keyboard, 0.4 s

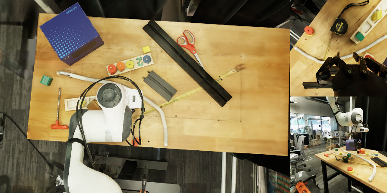R -92 941 43, 0 100 -1, -68 1 73, 54. Camera 1023, 0 100 7, 100 0 0

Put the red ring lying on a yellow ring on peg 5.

> d15 f6 s45 q8
